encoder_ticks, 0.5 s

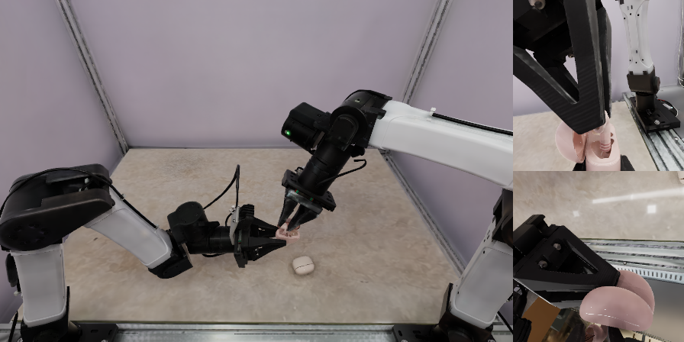R joints 54 97 97 -75 -29 69, 146 -67 240, -27 47 -84, -26 -88 -40, 15. L joints -62 111 39 79 29 4, 144 -54 192, -3 -99 11, -99 2 -13, 20. Camera -179 -11 642, 77 1 -64, 1 -100 -1
2659,3154,3153,1190,1714,2829,15,1337,3311,2495,2943,2378,2096,20

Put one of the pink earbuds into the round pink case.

2660,3139,3125,1202,1713,2829,12,1337,3313,2496,2944,2378,2094,13
